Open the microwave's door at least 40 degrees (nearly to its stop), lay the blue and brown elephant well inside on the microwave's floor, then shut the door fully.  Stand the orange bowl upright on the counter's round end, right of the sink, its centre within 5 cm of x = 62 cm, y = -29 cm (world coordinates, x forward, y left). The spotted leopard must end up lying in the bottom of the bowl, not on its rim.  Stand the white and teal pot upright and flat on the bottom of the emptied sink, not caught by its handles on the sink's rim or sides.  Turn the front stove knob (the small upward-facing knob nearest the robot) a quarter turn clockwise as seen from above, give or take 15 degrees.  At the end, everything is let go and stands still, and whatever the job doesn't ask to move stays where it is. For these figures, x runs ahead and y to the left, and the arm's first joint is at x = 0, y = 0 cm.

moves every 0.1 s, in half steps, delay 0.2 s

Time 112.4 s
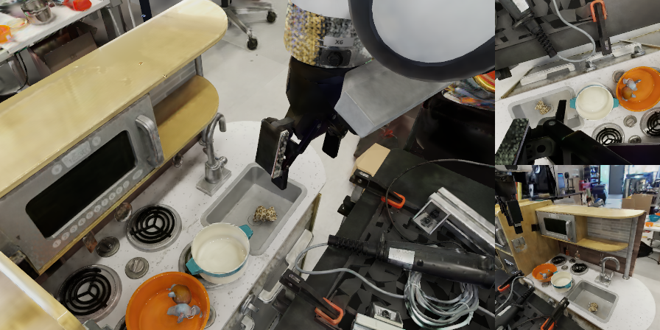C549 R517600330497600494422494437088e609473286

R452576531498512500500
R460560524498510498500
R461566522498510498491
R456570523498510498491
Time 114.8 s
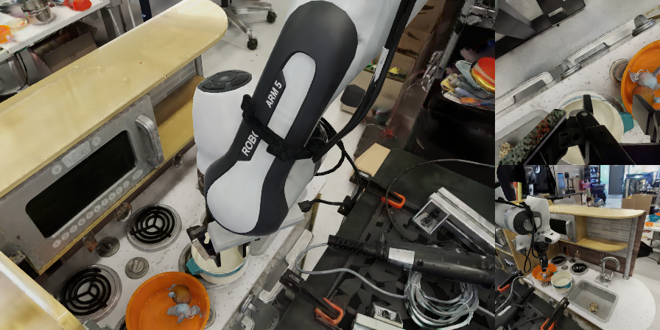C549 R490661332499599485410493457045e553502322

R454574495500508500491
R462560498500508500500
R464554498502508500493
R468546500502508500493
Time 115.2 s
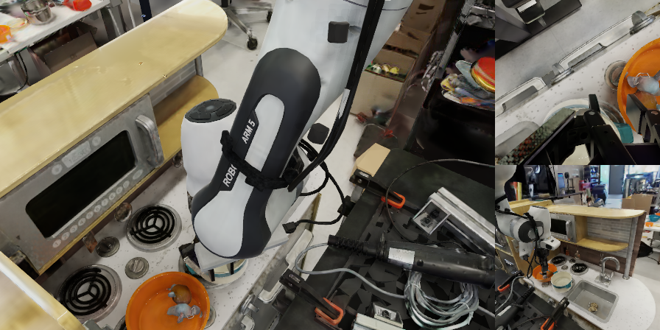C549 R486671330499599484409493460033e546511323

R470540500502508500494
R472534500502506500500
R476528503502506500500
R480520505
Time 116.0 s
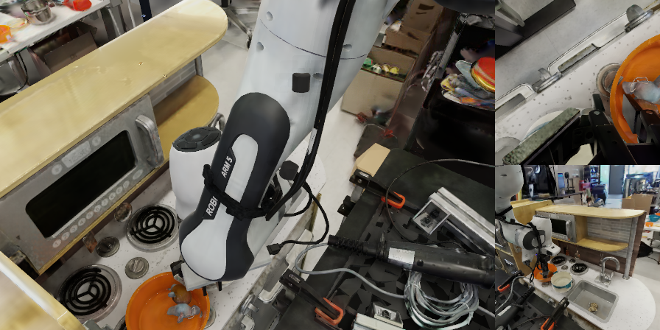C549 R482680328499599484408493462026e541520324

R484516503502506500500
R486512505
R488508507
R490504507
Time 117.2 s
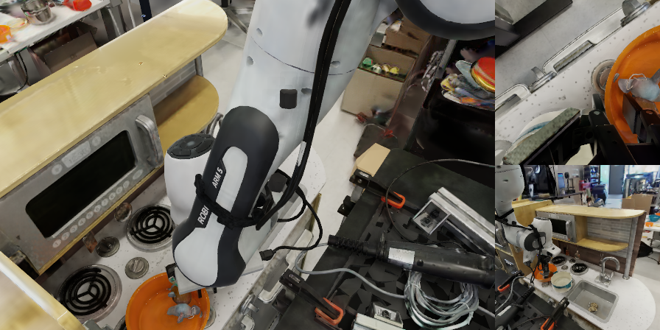C549 R479683329499599485407493465026e539523322

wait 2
R498508498502500494500
R496516496505500488500
R496526494505500484500
R496530492503498484500
R498532494503498486500
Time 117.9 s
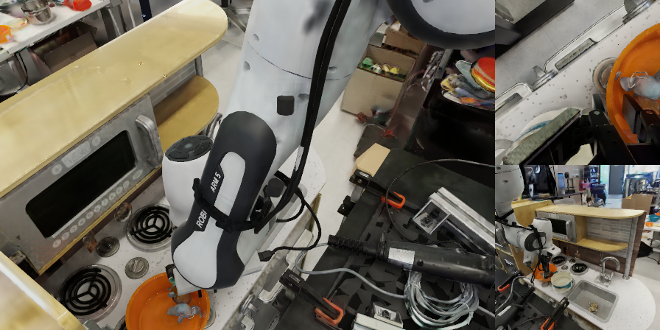C549 R479684329502599486406497466026e538524320

R502528498503498488500
R504522502501498490500
R506520502500498492500
R506518500500498494500
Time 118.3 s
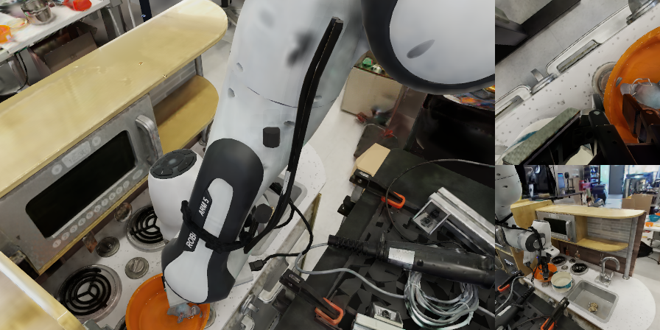C549 R478688327506599488406501465026e535528317

R508516500
R508512500
R506508500
R504506500
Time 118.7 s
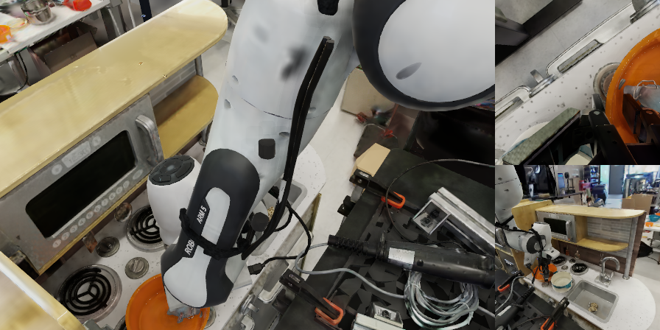C549 R479691327506599488406502465026e534530317

R504504500
R504502500500498496474
R506500500500498496474
R506500500500498496477
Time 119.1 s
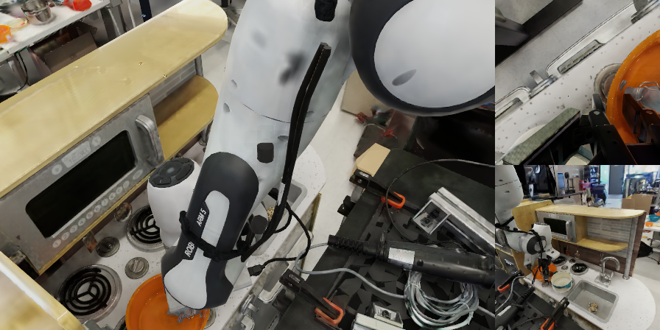C549 R479692327506599488406502465023e534531317

R506500500498498496488
R506500500498498496491
R506500500498500496491
R506502498500500498491
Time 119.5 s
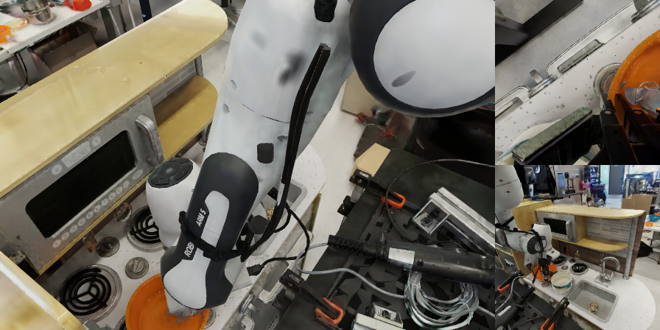C549 R478691328507599488406503465010e534531316

R506502498
R508502498
R506502498
R506502498
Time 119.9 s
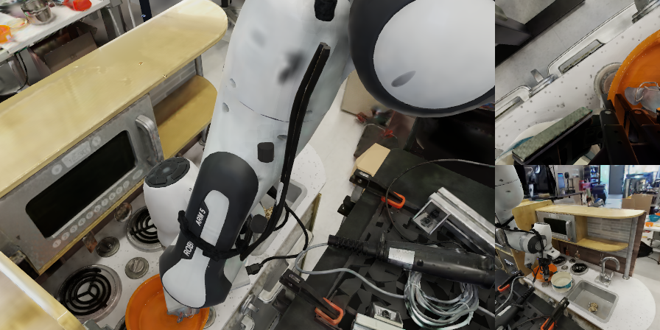C549 R478691328508599488407503465010e534531317

R506502498
R506502498
R506502498
R506502498
R506502498
R506502498
R506502498
R506502498
R506502498
R506502498
R506502498
R506502500
R506502500
R504488500498500502491
R504474500
R506448500496500508491
R504422502495500512491
R502396506493498516491
R497378510493498520492
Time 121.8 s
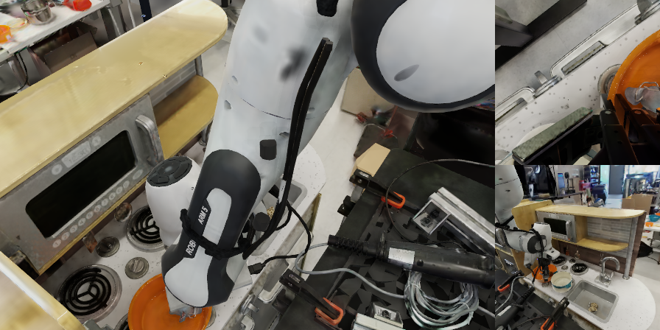C549 R480690328508599488406503466009e535528317

R499372514493498520494
R505376516493498520500
R503390516495496520500
R499404514495498520500
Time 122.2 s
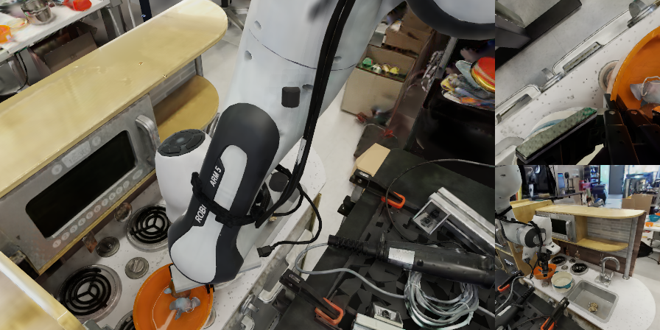C549 R482677330503599485406498466004e541518321

R492428507497498516497
R486446503499498514497
R480460499499498512497
R476466497499498512497
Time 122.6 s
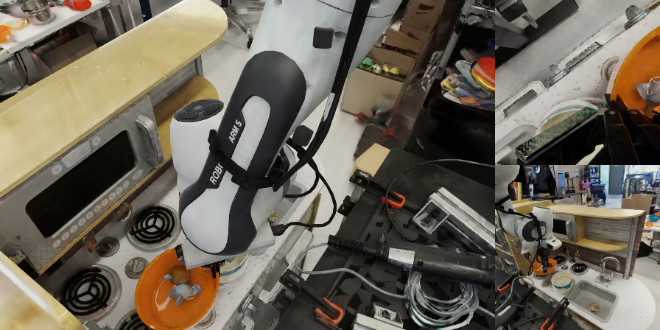C549 R485669332501599483406495466004e546511323

R474468500499498512497
R474468502499498512497
R480470505499498510497
R488478503500500506497
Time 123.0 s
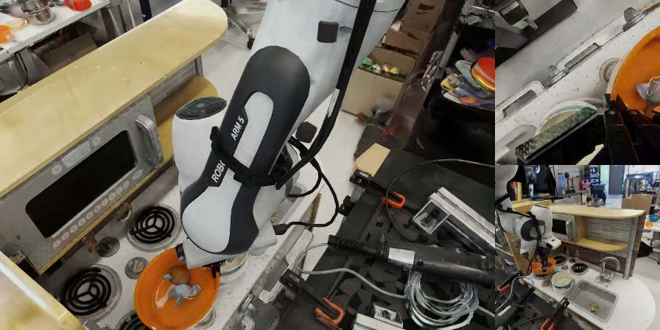C549 R483668331498599483407492465004e547509323

R496488502
hold
R500504498
R500506498
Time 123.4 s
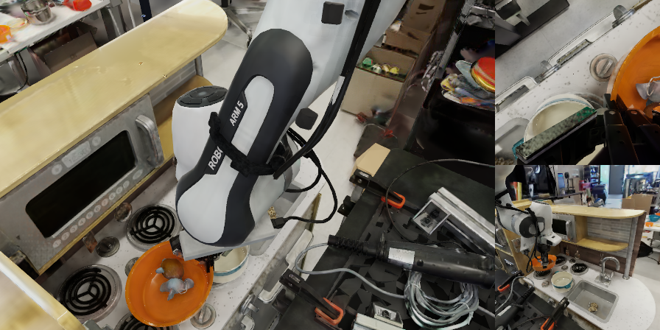C549 R482664332496598483407490465004e549508323

R498506500
R498504502
R498504502
R498504502
R498504502
R498504502
R498504502
R511502517500506500497
R524500532500514500497
R545496553500522500497
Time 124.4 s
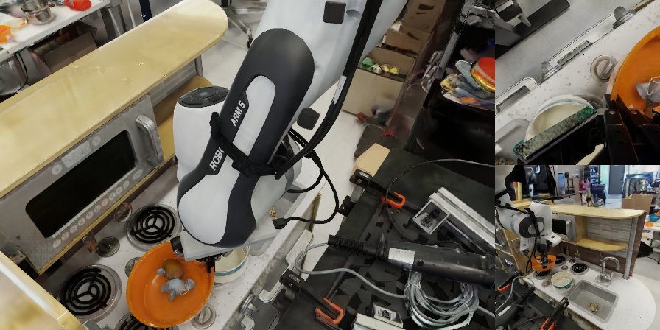C549 R482664331496598483407490466004e549507324

R560490566500528500497
R566486566502530500497
R568478566502530500497
R570472562500530500497
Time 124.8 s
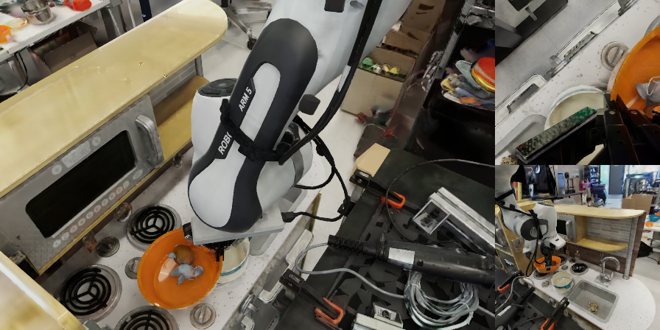C549 R488665341493598484403489479004e552507327

R570468562500530500497
R553472543500522500497
R551472545500522500497
R551474549500526500497
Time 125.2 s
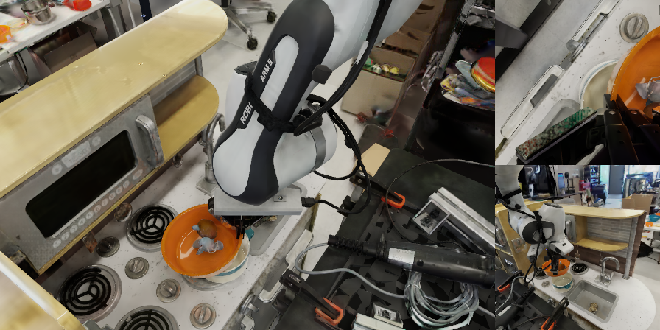C549 R498664352490598485401489494004e557505332

R557476558500530500497
R547478545500522498497
R549480549500524498497
R551480555500526498497
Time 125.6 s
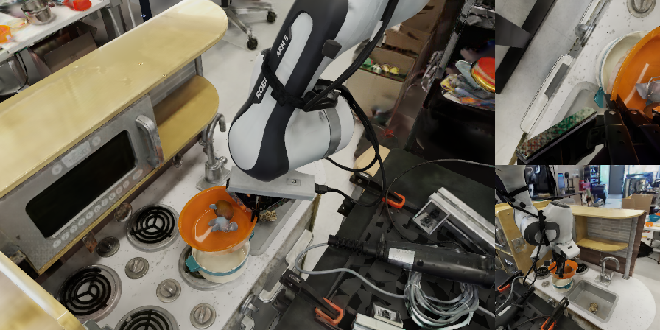C549 R505663360488598486401489507003e561503335

R556480566502530498497
R545482553502524498497
R545484557500526498497
R544486559500530498497
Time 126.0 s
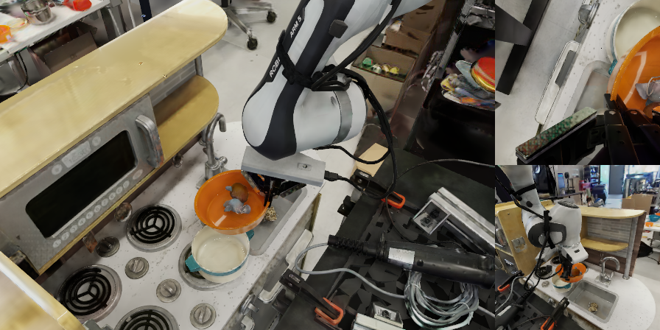C549 R512662369487598488403489520003e565502338

R548486571500534498497
R537486556500526498497
R532492564500526500497
R530498568500530500497
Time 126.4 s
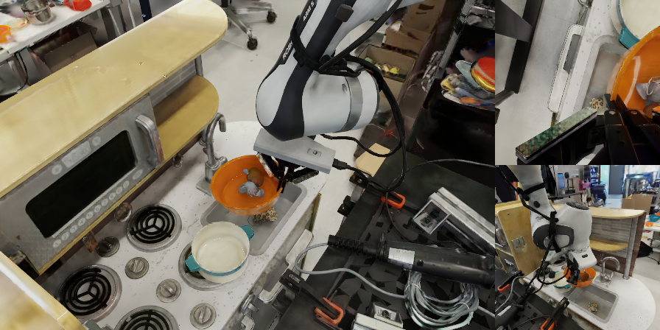C549 R519662378486598490406490533003e568502340

R533506580500534500497
R524508564498528500497
R522520567498528498497
R522530571498530498497
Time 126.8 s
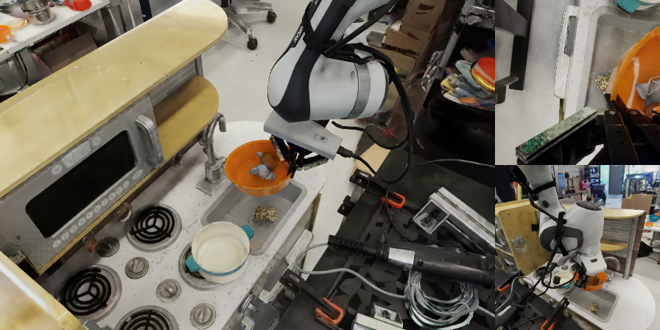C549 R525661388484598493412489545003e571503343

R523536580496534498497
R514532563496526500497
R514536567496528500497
R516542571496530500497
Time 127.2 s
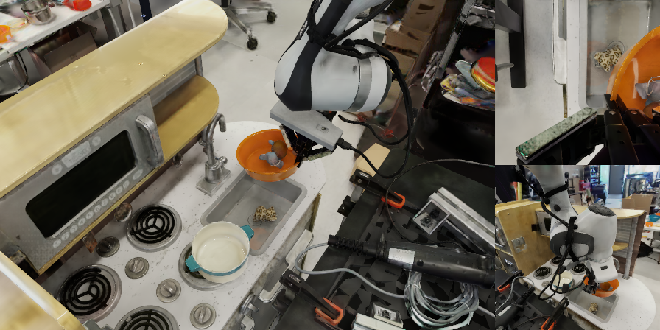C549 R529665398484599496419489557003e572507347

R517546581496534500497
R510538565496526500497
R512542567496526500497
R512546571496528500497
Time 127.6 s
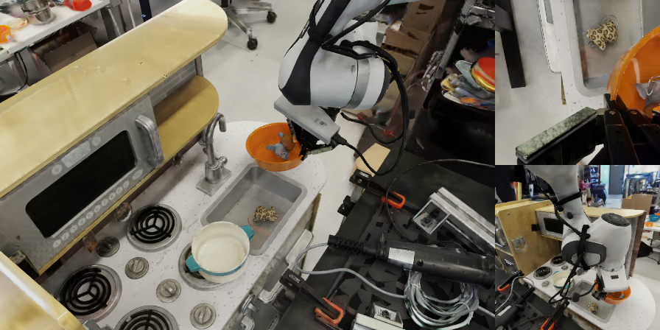C549 R533669408483599499428488568003e572512352

R512546573496530500497
R513556575496530500497
R513564575496530500497
R506554559496522502497
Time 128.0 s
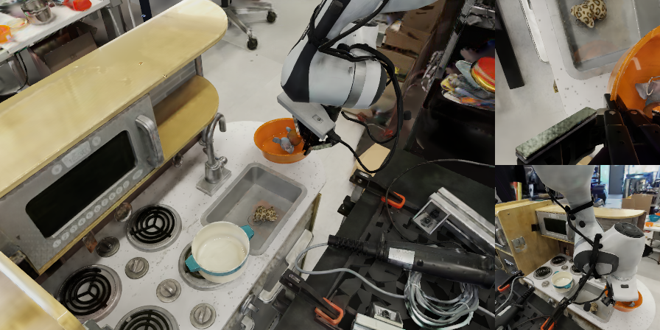C549 R537675417483599501438488577003e572519356

R503560548496518502497
R498562538496514502497
R494550530496510500497
R493550522496508500497
